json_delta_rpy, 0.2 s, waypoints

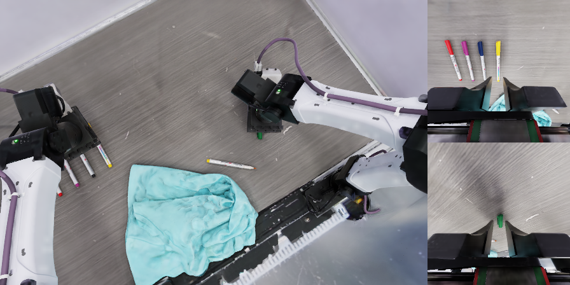R 241 -201 23, 16 -10 -98, -53 -85 0, 32. L 427 200 87, 40 2 -92, 1 -100 -2, 29. Camera 157 2 752, 16 -10 -98, -53 -85 0

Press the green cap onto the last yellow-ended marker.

{"right": {"position": {"x": -3.0, "y": -2.6, "z": -6.2}, "rotation": {"roll": -0.2, "pitch": 0.6, "yaw": 0.2}}, "left": {"position": {"x": -0.4, "y": -1.1, "z": 19.6}, "rotation": {"roll": -0.7, "pitch": -1.8, "yaw": 0.0}, "grip": 0.35}}
